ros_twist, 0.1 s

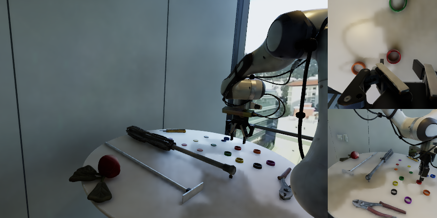R 428 -418 46, 0 1 -100, 100 7 0, 61. Camera 18 470 347, 74 -66 -16, -66 -75 4

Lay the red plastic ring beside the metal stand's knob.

twist: {linear: {x: 0.004, y: 0.003, z: 0.001}, angular: {x: 0.00, y: 0.00, z: 0.00}}
gripper: {position: 0.062}
